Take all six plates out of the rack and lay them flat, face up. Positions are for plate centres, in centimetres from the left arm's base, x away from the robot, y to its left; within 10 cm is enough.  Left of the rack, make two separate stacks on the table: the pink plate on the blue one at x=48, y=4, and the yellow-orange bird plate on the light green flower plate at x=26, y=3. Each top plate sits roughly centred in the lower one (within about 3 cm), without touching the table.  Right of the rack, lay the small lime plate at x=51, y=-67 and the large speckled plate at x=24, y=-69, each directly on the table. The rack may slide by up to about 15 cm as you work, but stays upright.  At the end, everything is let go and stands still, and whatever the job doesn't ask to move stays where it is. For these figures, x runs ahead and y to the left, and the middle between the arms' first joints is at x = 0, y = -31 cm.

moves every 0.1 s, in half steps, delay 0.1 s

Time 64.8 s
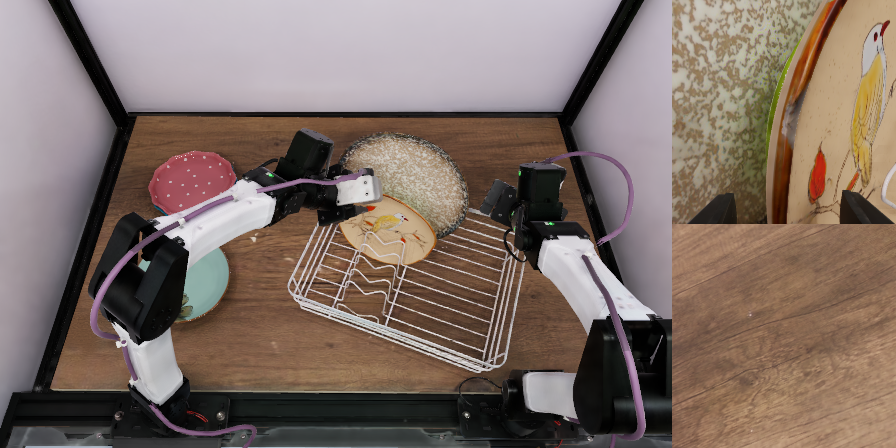C557 R583696385521566573591514461088 L508694384569564535512537408036

hold
hold
hold
hold
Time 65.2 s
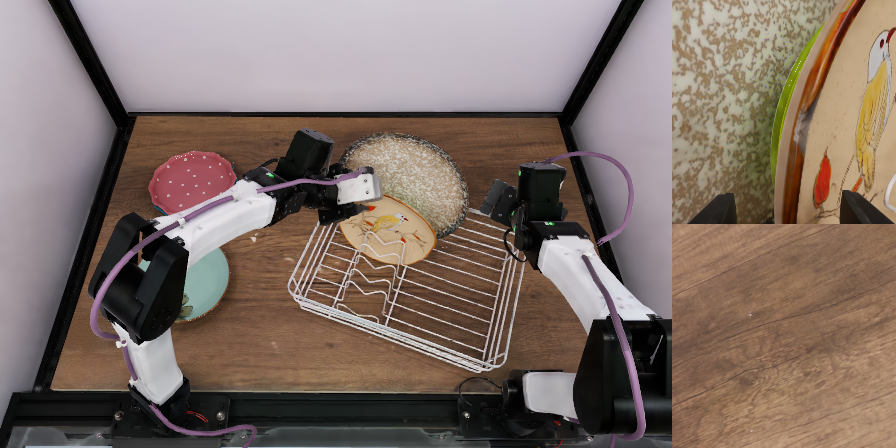C557 R583696385521566573591514461088 L508693385569563535513537408036

hold
L499502498500500500464
L499502498500500500464
L499502498500500500479
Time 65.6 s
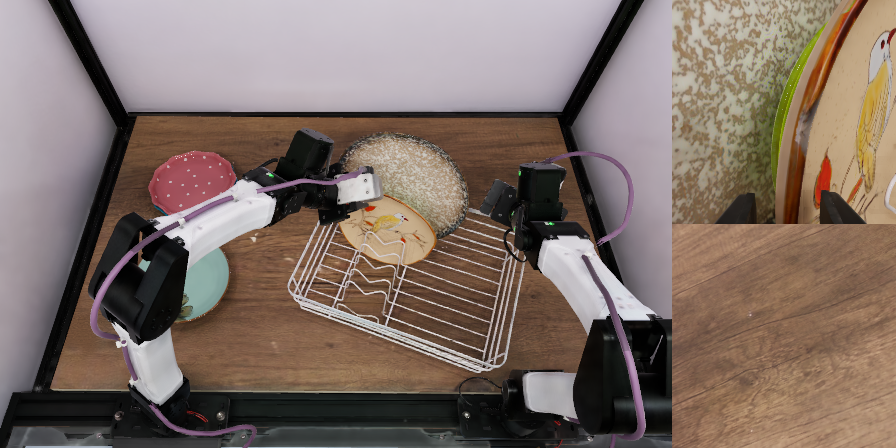C557 R583696385521566573591514461088 L508693385569563535514536408015

L499502498503502501493
L499502498503502501493
L499502498503502501493
L500484500511502495493
L498468501520502491493
L504436509522502490493
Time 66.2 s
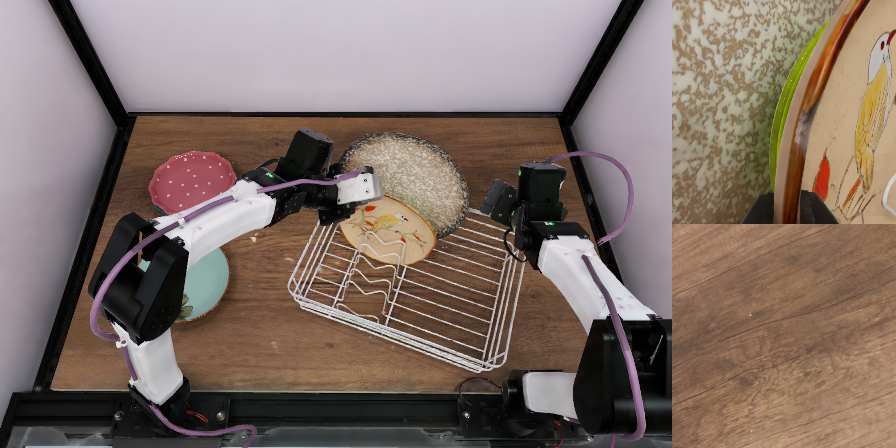C557 R583696385521566573591514461088 L508693385569563535514536408008

L509404520520502491493
L512378528517502493493
L514352534517500493493
L519318538518500488494
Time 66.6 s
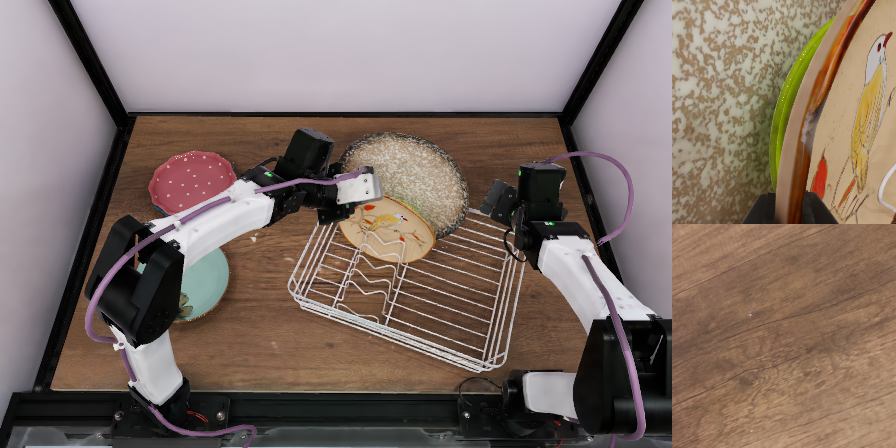C557 R583696385521566573591514461088 L508690384568564535512538408007

L516344530517500486494
L515328533519500485494
L497348521509490477494
L483362511494480473494
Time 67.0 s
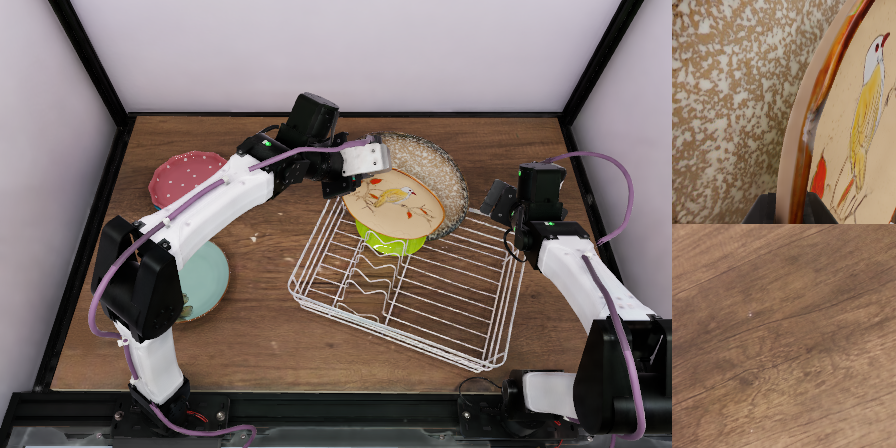C557 R583696385521566573591514461088 L511674388569562538513541410007

L458394495484470465494
L441410484477462460494
L427412475480458453494
L420410465484456448494
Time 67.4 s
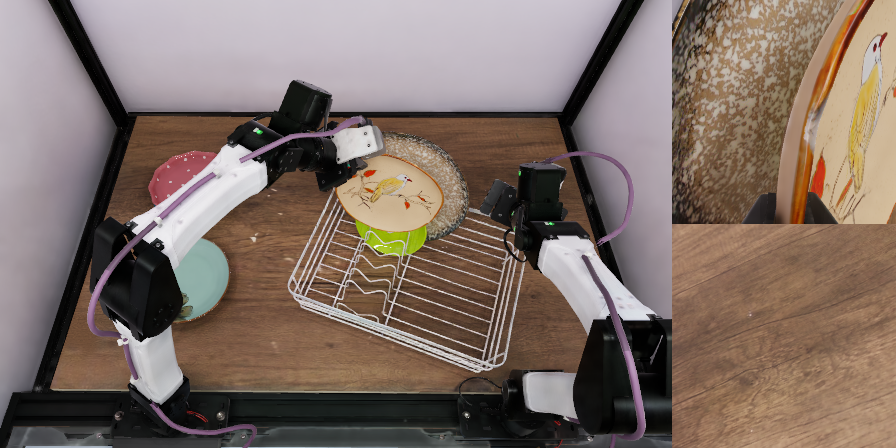C557 R583696385521566573591514461088 L505672388566565539527528408007

L421408466491456444494
L426410473494456441494
L456406489502468450494
L457414490502470450494
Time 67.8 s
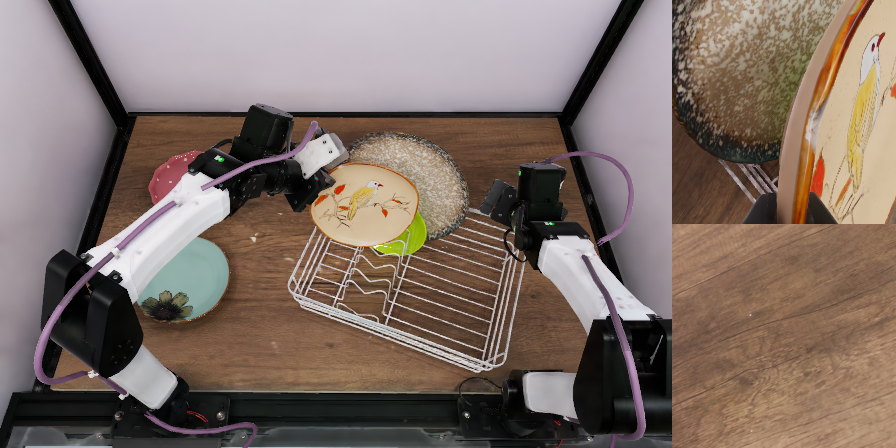C557 R583696385521566573591514461088 L491674381563564544550510414007

L456422489502470450494
L460428488504476456494
L452430482501474456494
L453426484503472452494
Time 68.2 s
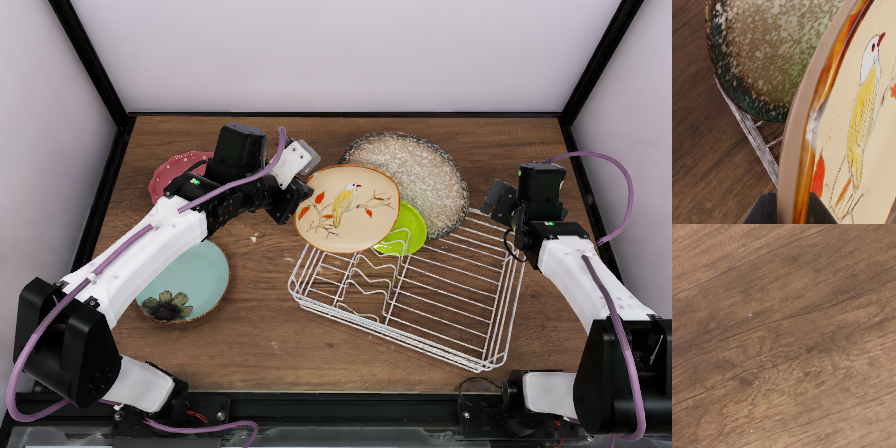C557 R583696385521566573591514461088 L482677378561562550565498424007

L463430484506478455494
L455436480503476454494
L456436482503476452494
L465436485506480455494
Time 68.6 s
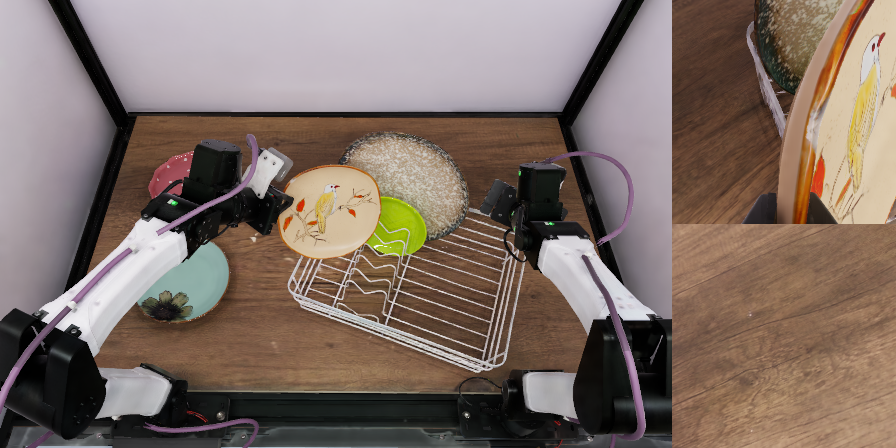C557 R583696385521566573591514461088 L473680375558560555575486436007

L458444480504478456494
L453454481501476458494
L462456483502480460494
L455464480499478462494
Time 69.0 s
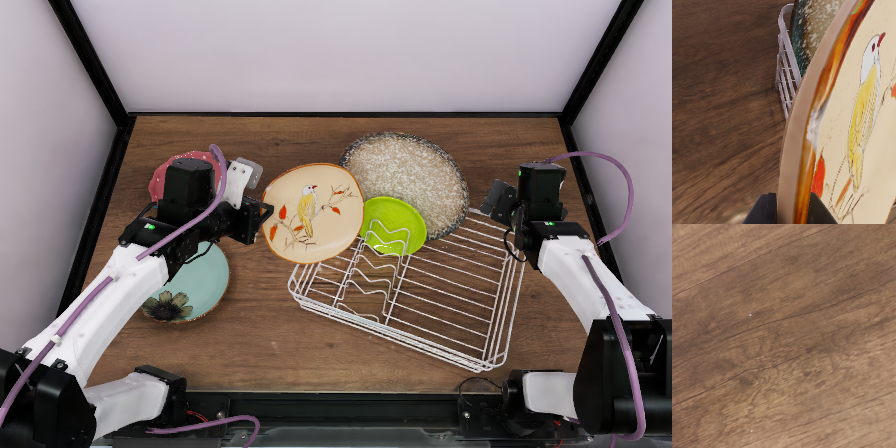C557 R583696385521566573591514461088 L464681371557557560582472449007

L449472479497478463494
L458472480498482465494
L451480478496478466494
L449488474494478466494
